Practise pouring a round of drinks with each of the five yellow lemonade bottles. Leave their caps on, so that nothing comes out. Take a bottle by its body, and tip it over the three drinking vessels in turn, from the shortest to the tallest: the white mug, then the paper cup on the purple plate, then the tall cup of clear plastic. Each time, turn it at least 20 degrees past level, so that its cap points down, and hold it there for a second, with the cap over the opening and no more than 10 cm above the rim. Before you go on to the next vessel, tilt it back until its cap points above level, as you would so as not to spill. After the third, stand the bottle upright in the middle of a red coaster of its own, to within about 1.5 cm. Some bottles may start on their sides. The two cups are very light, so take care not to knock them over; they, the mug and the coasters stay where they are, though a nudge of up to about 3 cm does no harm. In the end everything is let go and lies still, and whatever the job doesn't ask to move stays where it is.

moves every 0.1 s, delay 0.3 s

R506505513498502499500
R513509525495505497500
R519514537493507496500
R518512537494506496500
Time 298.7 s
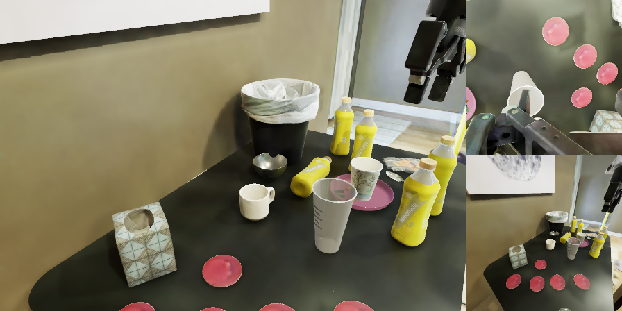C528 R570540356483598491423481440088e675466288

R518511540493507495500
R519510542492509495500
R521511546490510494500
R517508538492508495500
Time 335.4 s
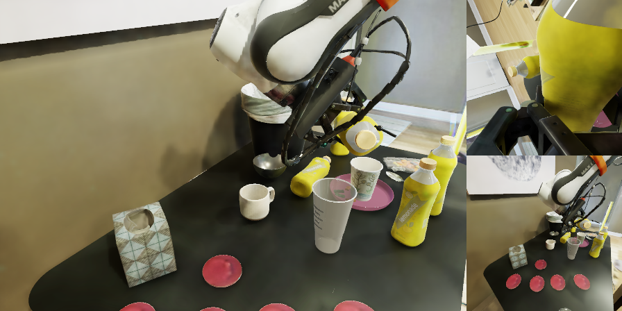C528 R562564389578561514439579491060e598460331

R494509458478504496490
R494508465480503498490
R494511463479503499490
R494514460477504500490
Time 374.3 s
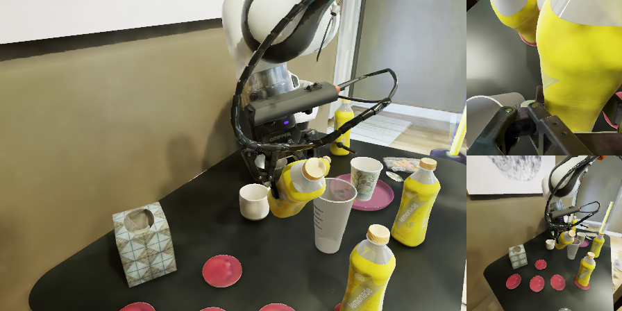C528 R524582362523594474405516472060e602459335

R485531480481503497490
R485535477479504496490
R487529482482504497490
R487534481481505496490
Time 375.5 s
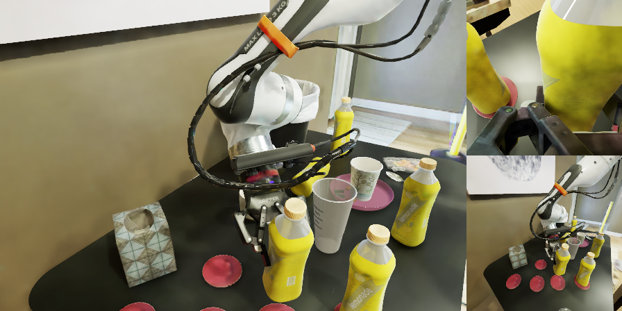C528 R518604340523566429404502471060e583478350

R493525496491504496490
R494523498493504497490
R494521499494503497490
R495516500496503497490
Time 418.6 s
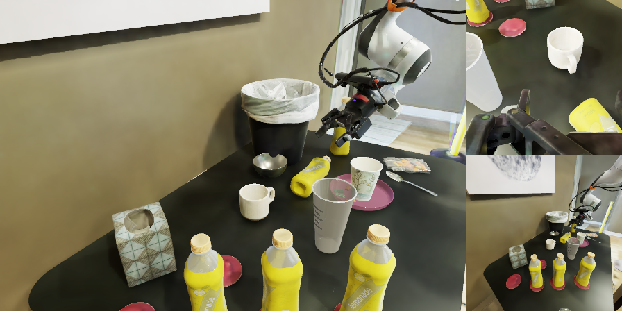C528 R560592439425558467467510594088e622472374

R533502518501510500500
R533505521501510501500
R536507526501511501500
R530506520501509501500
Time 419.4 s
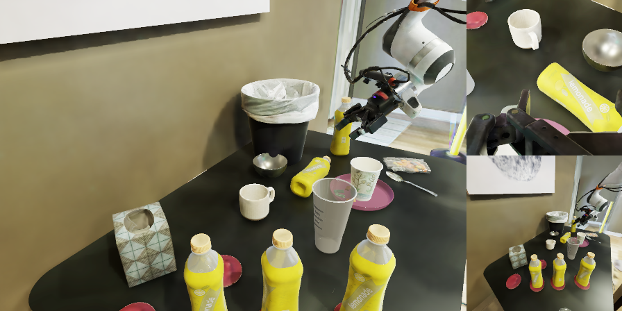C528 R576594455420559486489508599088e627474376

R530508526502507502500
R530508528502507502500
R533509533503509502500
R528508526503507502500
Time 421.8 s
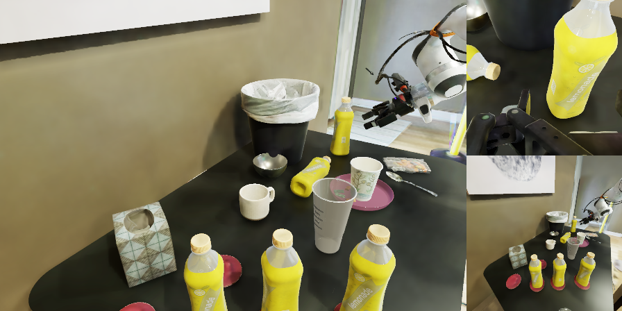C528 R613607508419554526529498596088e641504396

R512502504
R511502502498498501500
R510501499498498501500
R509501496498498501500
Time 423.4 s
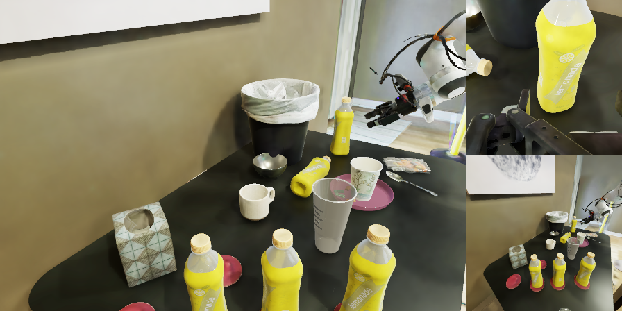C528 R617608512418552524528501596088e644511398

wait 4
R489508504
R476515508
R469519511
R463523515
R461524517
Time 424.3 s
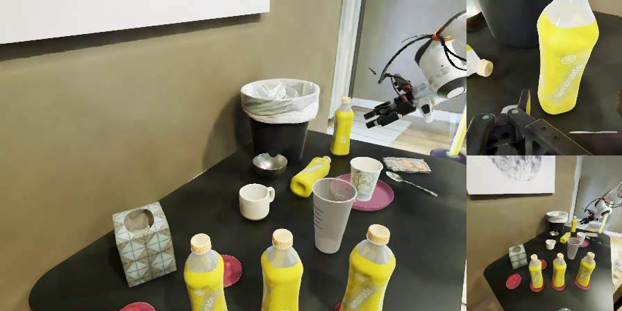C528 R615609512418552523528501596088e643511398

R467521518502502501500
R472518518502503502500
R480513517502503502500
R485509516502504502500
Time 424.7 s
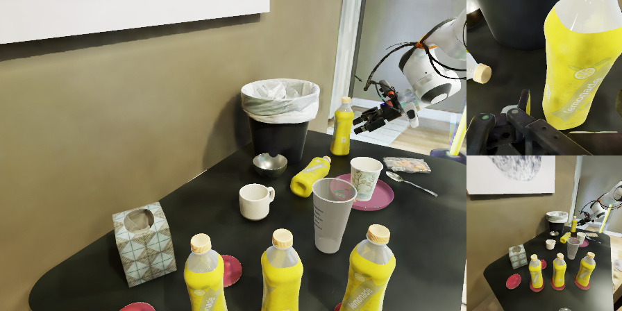C528 R605615513419554521526501597088e639516399

R490505514502504502500
R491503513502504503500
R494501511502504503500
R496500510502504503500
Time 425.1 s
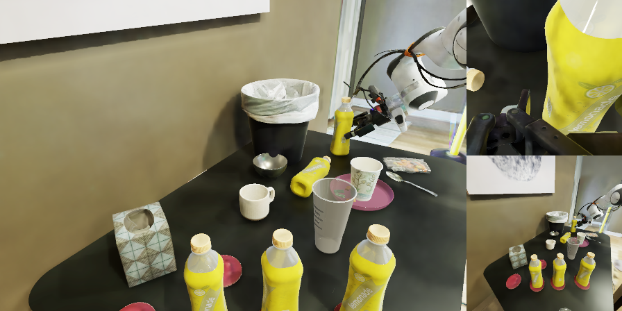C528 R598620515419555520525501597088e637522400

R498499509502503503460
R498498508502503503460
R498498508502503503460
R499498507502503502460
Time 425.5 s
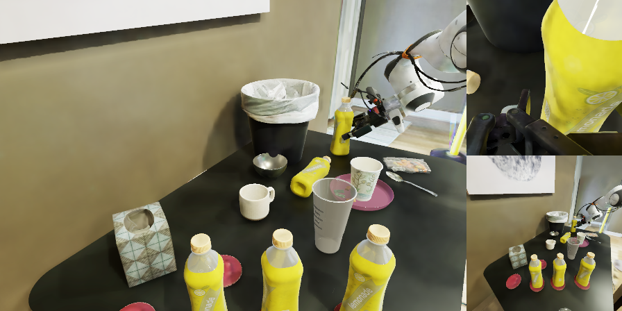C528 R597621516419555521526501597086e636524400

R500499504501502501460
R501499502501501501460
R501499501501500501460
R501499500501500500460
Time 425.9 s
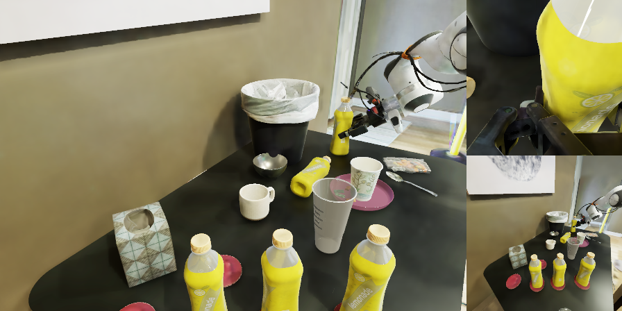C528 R596621518419553523528501596061e636525400

R500500500
hold
hold
hold
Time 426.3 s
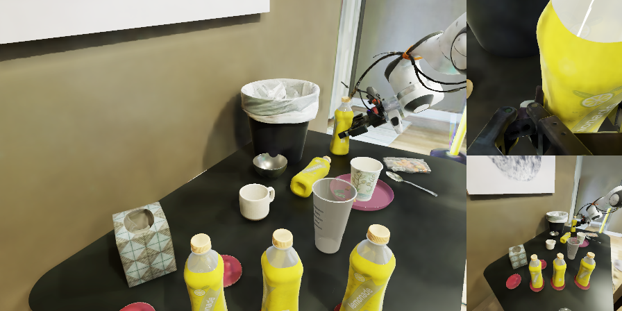C528 R596621518418553524529501596061e637525400

R499480496
R498460492
R496444476501497497490
R493434458501495494490
R490440445501492490490
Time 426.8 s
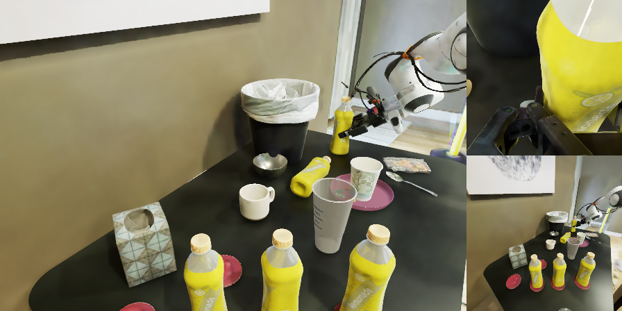C528 R596620518418552525528500596061e636523400

R490452435501491487490
R491463431500490485490
R496476440499493487490
R497480440499492486490
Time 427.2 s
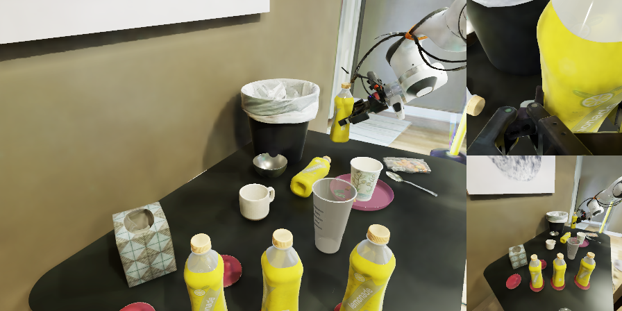C528 R594605515419554524524494597061e634509397

R497481440500491485490
R496481441501490484490
R493479440501489482490
R490478438502488480490
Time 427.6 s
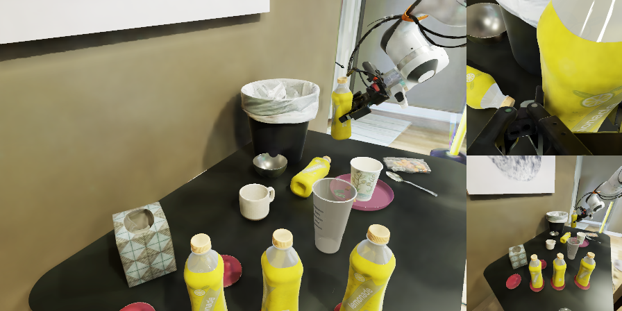C528 R589598503424563519516490598061e629492390

R493480446501490483490
R492481446501489482490
R492483445501488480490
R498486455499492484490
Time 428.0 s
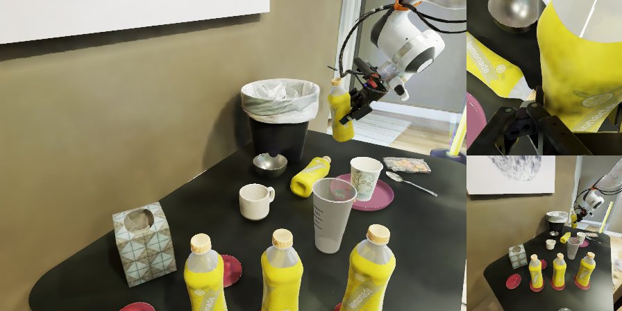C528 R585595491434574513503485599061e624482383

R494486455499492483490
R492487455500491481490
R490488454500489478490
R484488453501488477490
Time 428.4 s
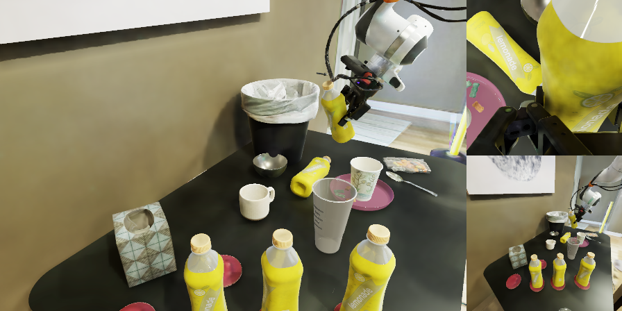C528 R579593480446583508488483598061e618474375

R482488455501487477490
R482489458501487476490
R484491462501488476490
R485493467501488476490
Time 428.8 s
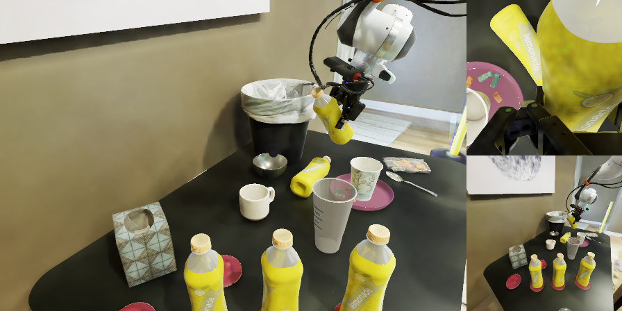C528 R573592470463593503472485595061e613470368

R484494471501488476490
R484495473501488476490
R483496478500487476490
R482498484500487475490
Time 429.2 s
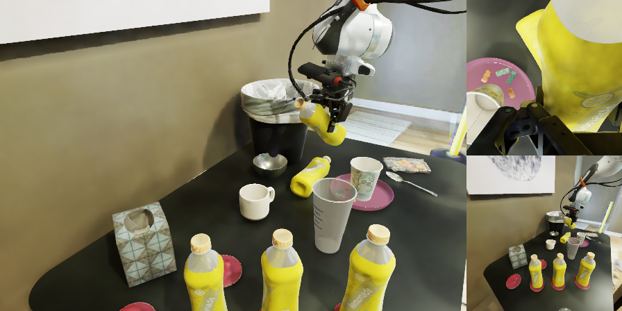C528 R563591460485599502454491588061e606468361

R481500491500487474490
R479502496501488473490
R478503501502488473490
R476504504502487473490
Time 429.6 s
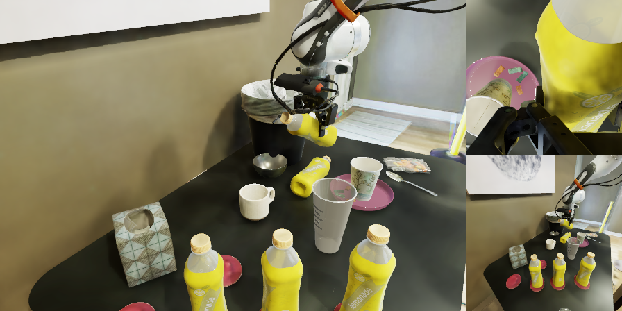C528 R553592452505600502440501580061e599470357

R475503508502487473490
R477502511503488474490
R484499513503491479490
R487497513504493481490
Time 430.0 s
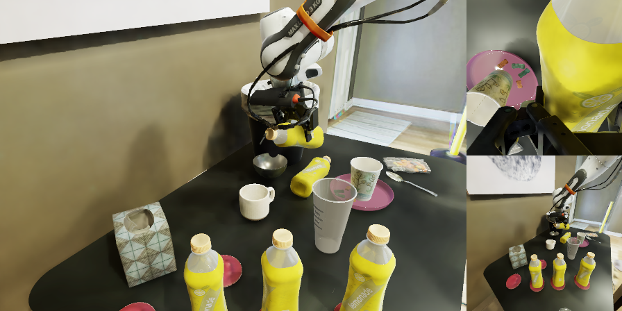C528 R543594448526596505430516569061e588477357

R492495512504495483490
R494492511504496484490
R496490509504496486490
R501489510510498483490
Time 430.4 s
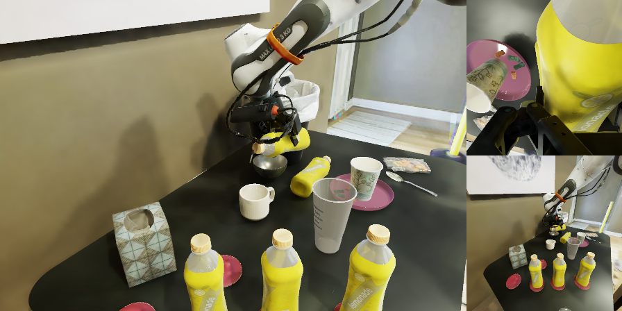C528 R535598448541591509425528561061e579488357

R506487510516499481490
R509486509521501478490
R508486506523502477490
R506485504525502477490
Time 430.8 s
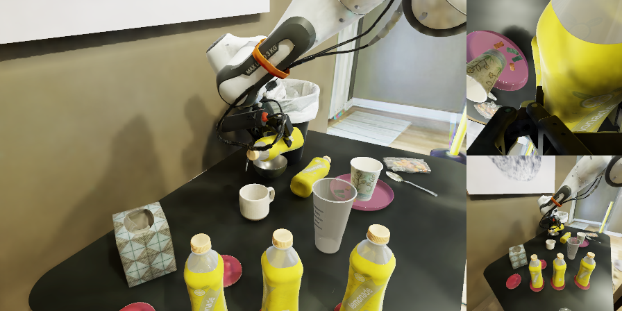C528 R531599448550586514426533558061e574496357

R504484504526502477490
R503483505525502478490
R502482505524501479490
R501481507521501482490
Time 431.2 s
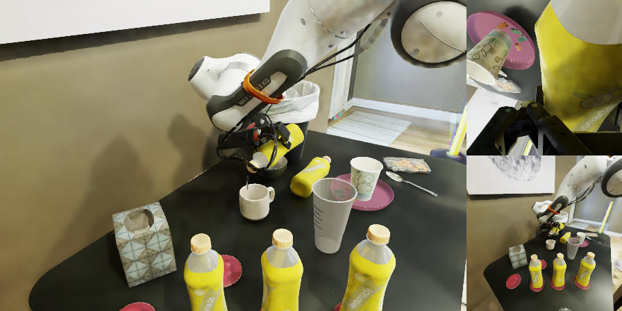C528 R531600447564571529432535564061e568503352

R502481508516501487490
R503479510511501492490
R505477511508502495490
R506475510507502496490
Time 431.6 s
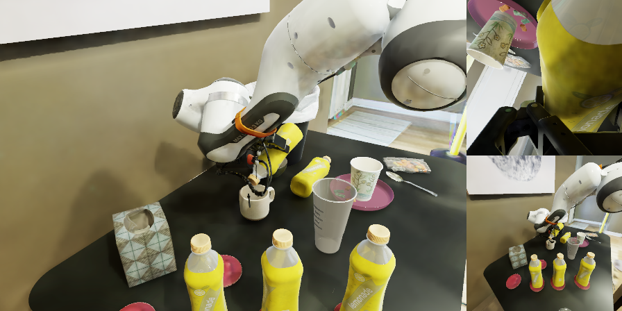C528 R530601446574554540437534570061e563512347

R507476508506502496490
R506478507506502496490
R505483505504501496490
R503489502503501498490
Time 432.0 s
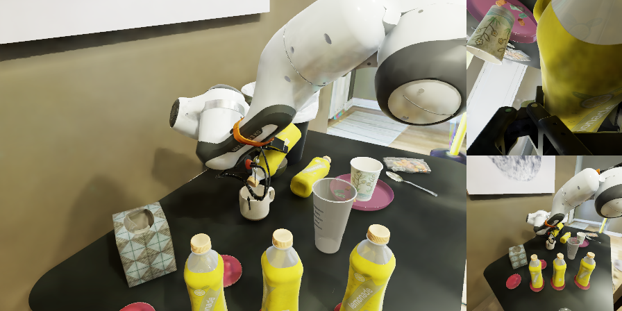C528 R530600447575551542438533571061e562516347

R501495500
R501499499
hold
hold
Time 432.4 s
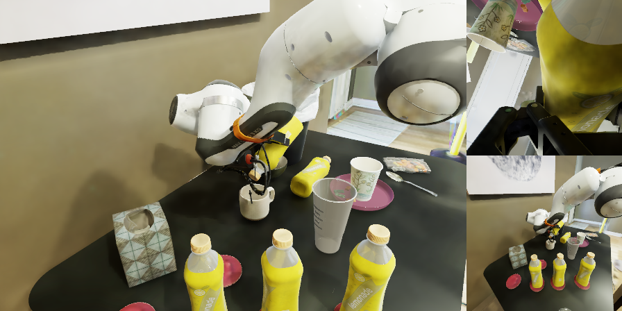C528 R531595448577547543440532574061e562515347

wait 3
R504499503493500505490
R507498506487500511490
R511497508481500516490
R514496507476500521490
R516496503474501524490
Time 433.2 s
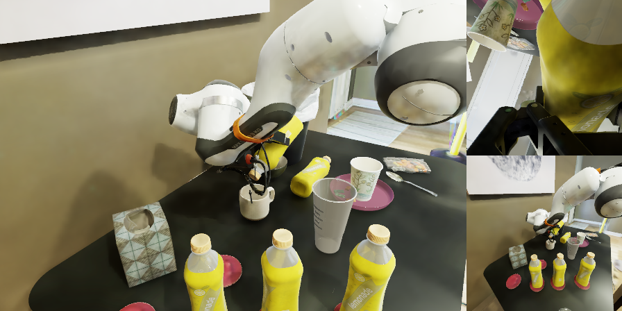C528 R532595449577547543440532574061e562514347

R515497498473500525490
R515498494473500526490
R514499491473499525490
R522496487476496518490
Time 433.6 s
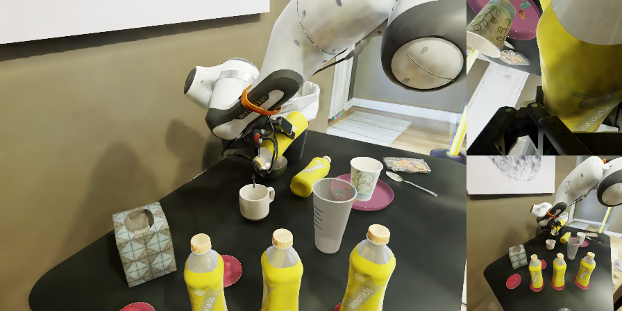C528 R537594454570563533436535569061e567506352

R530492484479492511490
R527492482483491507490
R529492482484488505490
R532490485485486503490
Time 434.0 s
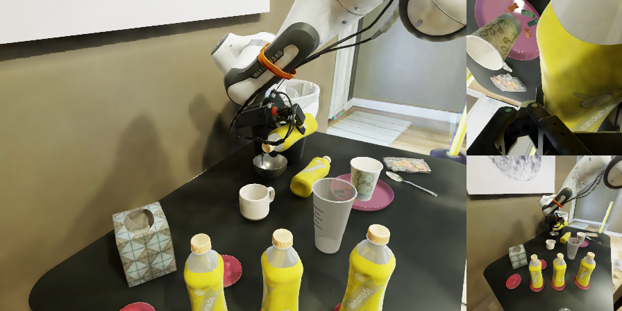C528 R545592456559579517430539561061e575494358

R531490489487485503490
R536487496488482501490
R538486501489479501490
R531488501491482501490
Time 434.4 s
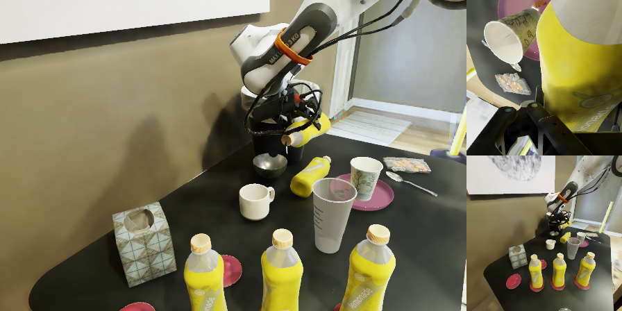C528 R555590454559580511426547548061e580487358

R531488505493480501490
R532488510494477500490
R523490507496481501490
R525490511498479500490
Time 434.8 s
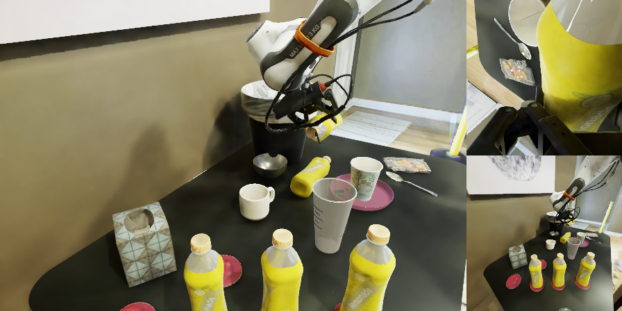C528 R567587456560579513422554530061e585480357

R526490516500477500490
R528491523502473498490
R530493525503473497490
R520495515501480499490
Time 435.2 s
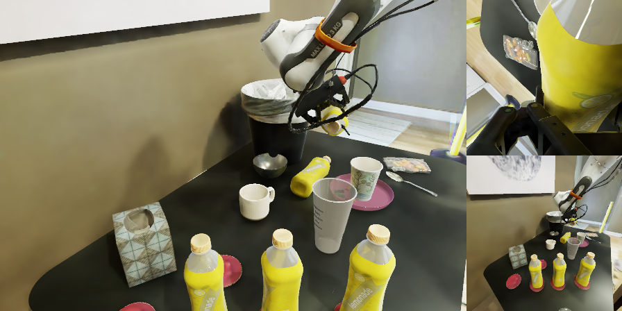C528 R576585461560577523420559514061e590476356

R516497513502482499490
R512497512503483500490
R511497514504484500490
R511497509511489501490
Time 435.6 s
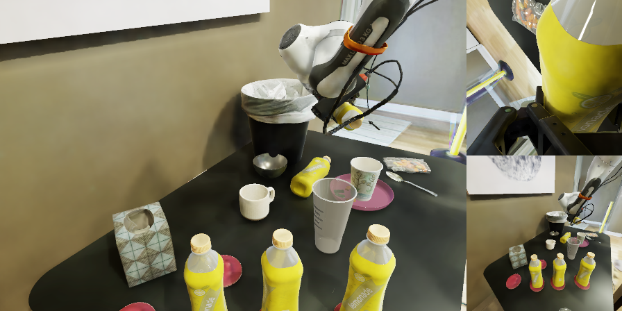C528 R585584470558571539423564499061e593473356

R509497505518494503490
R505498499523496505490
R502500495525497506490
R501502493526498506490
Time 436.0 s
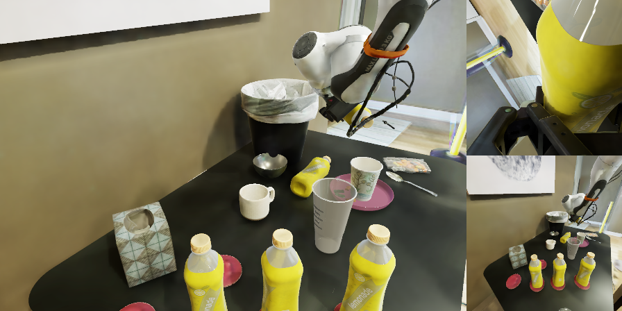C528 R590584476555565552427568493061e594472355

R501504492526499506490
R499506491524499506490
R498506491523499505490
R498505492519499504490
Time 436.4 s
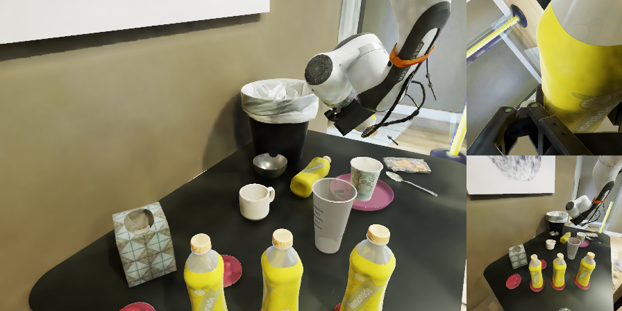C528 R593583476553550569426566509061e590472351

R499502494513500503490
R499500497507500502490
R500498499503500502490
R501497500
